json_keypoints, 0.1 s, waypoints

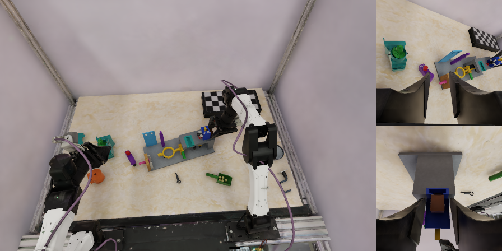R 417 -190 111, -6 27 -96, -97 -24 -1, 46. L 291 258 237, 94 -23 -26, -8 -87 48, 36. Camera -131 -43 983, 56 -3 -83, -6 -100 0
{"right": {"points": [423.5, -222.2, 226.9, 449.0, -182.6, 111.7, 384.5, -198.2, 111.2]}, "left": {"points": [178.4, 285.8, 268.3, 288.6, 233.4, 250.5, 293.2, 282.8, 223.5]}}

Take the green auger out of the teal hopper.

{"right": {"points": [421.4, -222.7, 234.0, 448.3, -182.6, 119.2, 383.6, -198.2, 118.0]}, "left": {"points": [178.5, 286.2, 268.1, 288.4, 233.4, 250.1, 293.0, 282.7, 222.5]}}
